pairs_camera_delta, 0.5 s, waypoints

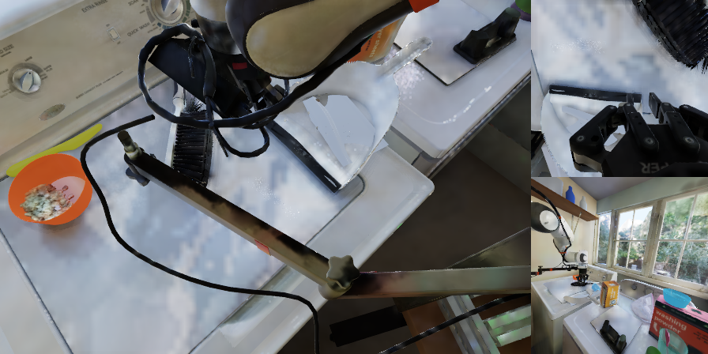R -18 -114 572, 10 41 91, -72 -60 35, 27. Camera 533, 0 -46 -89

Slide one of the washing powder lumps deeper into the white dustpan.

position x=+51 y=-7 z=+36 rotation rx=+3.4 ry=+2.3 rz=+3.1 grip=-5
